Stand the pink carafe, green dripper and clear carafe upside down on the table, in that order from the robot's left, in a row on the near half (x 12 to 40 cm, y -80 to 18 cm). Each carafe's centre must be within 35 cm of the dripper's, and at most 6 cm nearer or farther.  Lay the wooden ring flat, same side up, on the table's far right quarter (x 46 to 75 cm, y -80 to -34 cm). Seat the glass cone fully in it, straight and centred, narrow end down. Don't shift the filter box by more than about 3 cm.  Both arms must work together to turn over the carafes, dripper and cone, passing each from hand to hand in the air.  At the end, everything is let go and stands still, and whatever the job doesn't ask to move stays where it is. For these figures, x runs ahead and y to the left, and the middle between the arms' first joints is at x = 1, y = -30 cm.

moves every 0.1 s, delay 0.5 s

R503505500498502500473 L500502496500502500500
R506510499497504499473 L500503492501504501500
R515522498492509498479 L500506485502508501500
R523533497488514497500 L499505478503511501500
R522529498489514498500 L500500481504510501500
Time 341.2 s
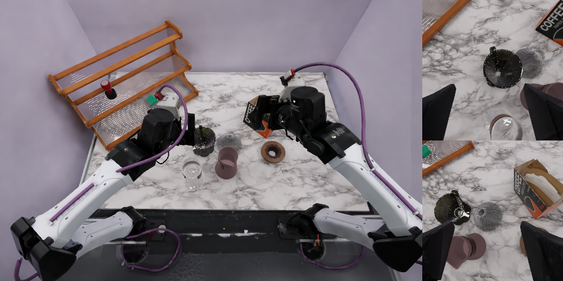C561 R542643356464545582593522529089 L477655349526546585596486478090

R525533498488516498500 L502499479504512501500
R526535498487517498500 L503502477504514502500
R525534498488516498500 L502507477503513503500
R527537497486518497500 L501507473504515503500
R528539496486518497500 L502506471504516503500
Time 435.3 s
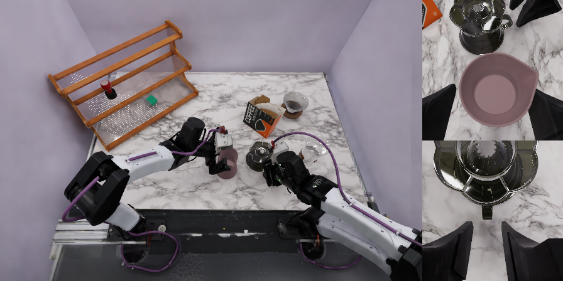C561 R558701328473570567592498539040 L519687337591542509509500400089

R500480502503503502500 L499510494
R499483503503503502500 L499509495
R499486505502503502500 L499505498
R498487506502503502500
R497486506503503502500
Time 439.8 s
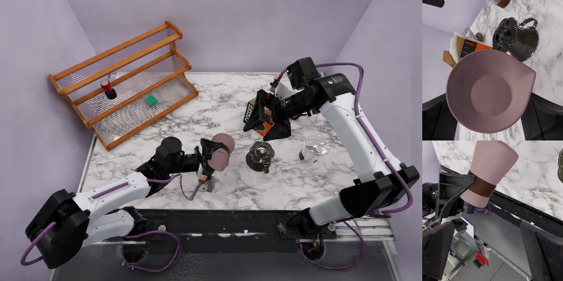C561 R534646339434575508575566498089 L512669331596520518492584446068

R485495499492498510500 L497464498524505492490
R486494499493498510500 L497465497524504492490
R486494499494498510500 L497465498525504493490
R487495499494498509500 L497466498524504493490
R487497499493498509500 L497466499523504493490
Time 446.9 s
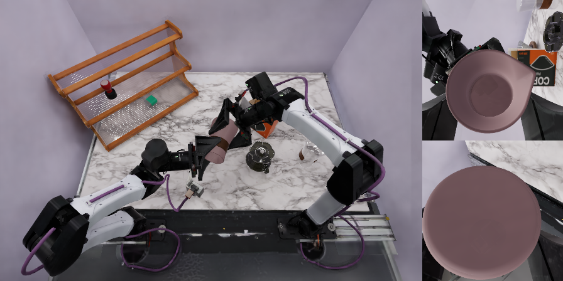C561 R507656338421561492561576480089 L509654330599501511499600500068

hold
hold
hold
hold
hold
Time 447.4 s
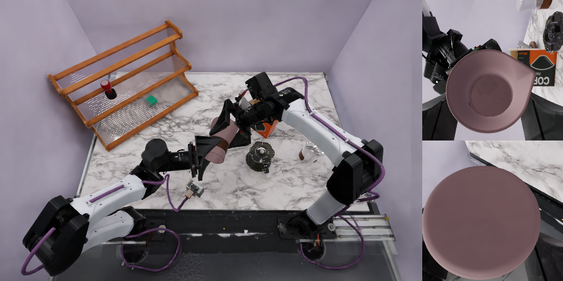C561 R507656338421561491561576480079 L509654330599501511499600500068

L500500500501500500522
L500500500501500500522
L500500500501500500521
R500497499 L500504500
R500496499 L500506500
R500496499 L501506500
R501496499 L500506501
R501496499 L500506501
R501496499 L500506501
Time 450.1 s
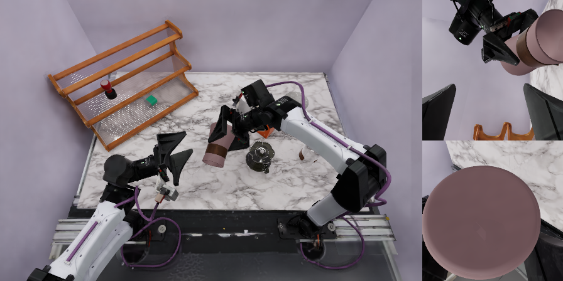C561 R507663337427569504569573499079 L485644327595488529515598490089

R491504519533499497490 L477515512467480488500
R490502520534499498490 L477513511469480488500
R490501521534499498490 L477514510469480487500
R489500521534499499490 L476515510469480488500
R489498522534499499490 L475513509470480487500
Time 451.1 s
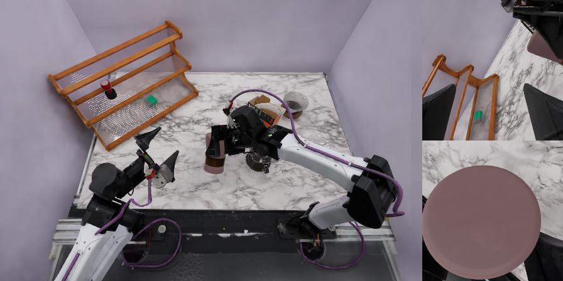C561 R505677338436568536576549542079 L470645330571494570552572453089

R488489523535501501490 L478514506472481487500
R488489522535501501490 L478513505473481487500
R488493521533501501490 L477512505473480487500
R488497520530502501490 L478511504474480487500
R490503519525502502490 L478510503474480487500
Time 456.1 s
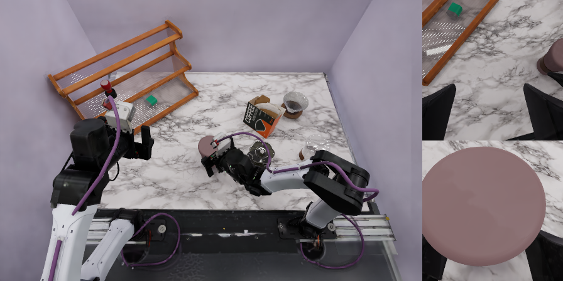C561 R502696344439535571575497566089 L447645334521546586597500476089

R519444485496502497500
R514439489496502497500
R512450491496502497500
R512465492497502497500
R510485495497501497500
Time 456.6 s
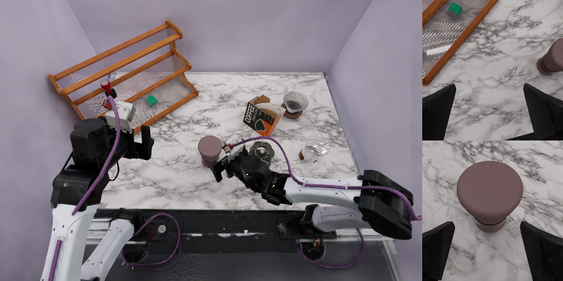C561 R509679334436529571574498567089 L447645334521546586597500476089

R507494497497501497500
R504492499
R501486500499501503500
R499483501500501505500
R498481501501501505500
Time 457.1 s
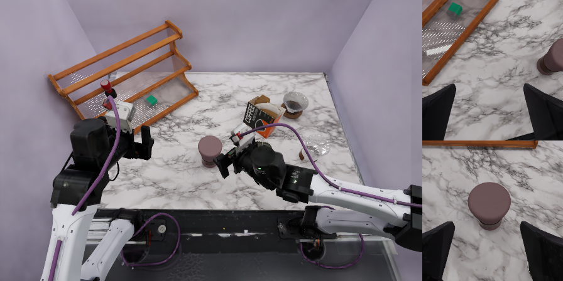C561 R512661330437531571574497567089 L447645334521546586597500476089

R498482501501501505500
R500487501501501504500
R501494500
hold
hold
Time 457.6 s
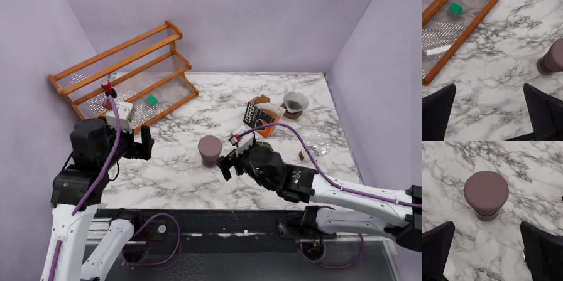C561 R514663330439536570574495567089 L447645334521546586597500476089

R500503500
R500503500
R500503500
R499503500
R499502500
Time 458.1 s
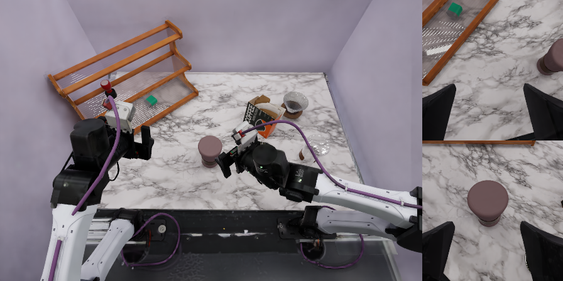C561 R514658330438532571575498566089 L447645334521546586597500476089

R499502500
R500502500
R500502500
R499502500
R499502500
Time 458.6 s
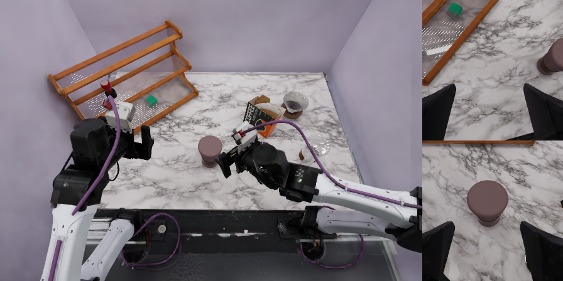C561 R514658330438532572575498566089 L447645334521546586597500476089

R500502500
hold
hold
hold
hold
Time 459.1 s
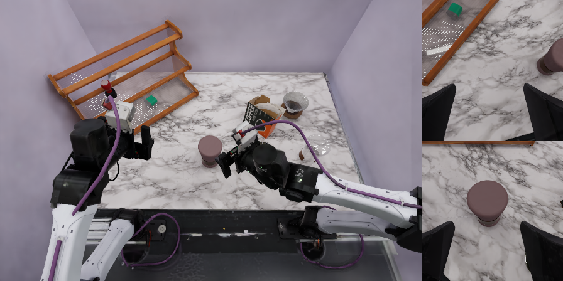C561 R514658330438532572575498566089 L447645334521546586597500476089

hold
hold
hold
hold
hold
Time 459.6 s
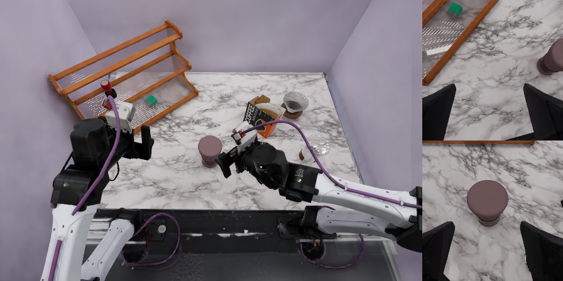C561 R514658330438532572575498566089 L447645334521546586597500476089

done
